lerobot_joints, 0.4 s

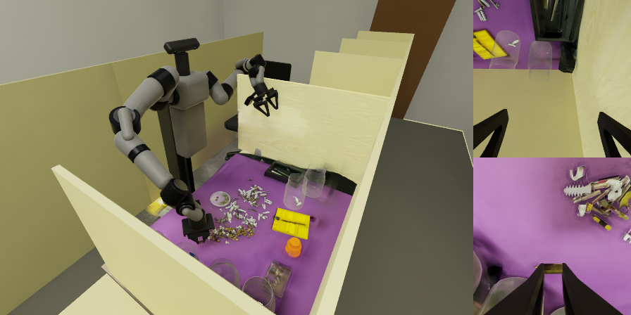R joints -45 67 -56 -76 -42 -44 -47, 396 -410 64, 1 0 -100, 65 76 1, 17. L joints 46 105 106 -139 8 -43 -80, 360 172 343, 57 3 -82, -2 100 3, 89. Camera 785 -761 769, -46 69 -56, 83 56 0
{"right_j1.pos": -45.3, "right_j2.pos": 67.0, "right_j3.pos": -55.6, "right_j4.pos": -76.4, "right_j5.pos": -41.7, "right_j6.pos": -44.2, "right_j7.pos": -47.0, "right_grip.pos": 19, "left_j1.pos": 45.9, "left_j2.pos": 105.4, "left_j3.pos": 106.5, "left_j4.pos": -138.6, "left_j5.pos": 8.1, "left_j6.pos": -42.9, "left_j7.pos": -80.0, "left_grip.pos": 99}

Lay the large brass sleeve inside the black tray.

{"right_j1.pos": -49.3, "right_j2.pos": 69.3, "right_j3.pos": -61.4, "right_j4.pos": -88.8, "right_j5.pos": -36.4, "right_j6.pos": -36.8, "right_j7.pos": -52.5, "right_grip.pos": 0, "left_j1.pos": 45.9, "left_j2.pos": 105.4, "left_j3.pos": 106.5, "left_j4.pos": -138.6, "left_j5.pos": 8.1, "left_j6.pos": -42.9, "left_j7.pos": -80.0, "left_grip.pos": 99}
